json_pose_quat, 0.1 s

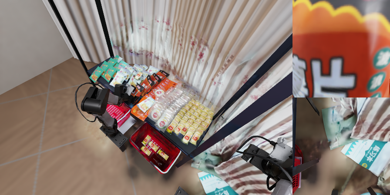R 275 -354 306, 45 1 -89, -1 -100 -1, 94. L 322 405 49, 82 -6 -56, -5 -100 4, 85. Camera -85 -67 867, 45 38 -81, 65 -76 0
{"right": {"position": [0.275, -0.354, 0.306], "rotation": [0.005, -0.973, 0.009, -0.232], "gripper": 0.094}, "left": {"position": [0.322, 0.405, 0.049], "rotation": [0.029, 0.884, -0.011, 0.467], "gripper": 0.085}}

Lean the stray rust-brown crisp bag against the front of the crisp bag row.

{"left": {"position": [0.337, 0.401, 0.057], "rotation": [0.034, 0.869, -0.048, 0.491], "gripper": 0.083}}
